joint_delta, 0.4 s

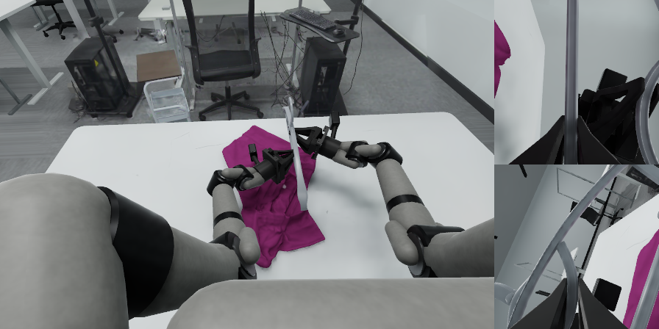R joints -11 6 9 -72 47 54 -54, 624 -72 182, 50 86 10, 35 -10 -93, 9. L joints 0 -25 20 -70 34 64 -40, 593 -75 124, 56 -83 8, 3 12 99, 10. Torso joints 708. Base. Camera 66 61 653, 68 1 -74, 0 -100 -1

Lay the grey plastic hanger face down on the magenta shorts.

R500495496494505505499519 L500501500500500496501490
